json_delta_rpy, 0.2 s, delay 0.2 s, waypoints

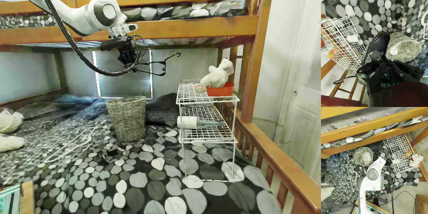R 618 264 469, 39 4 -92, -47 87 -16, 7. Camera 224 -488 528, 57 77 -30, 80 -60 -1

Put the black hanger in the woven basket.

{"arm": {"position": {"x": -65.8, "y": 7.5, "z": -7.3}, "rotation": {"roll": -14.6, "pitch": 5.1, "yaw": 25.7}, "grip": 0.00}}
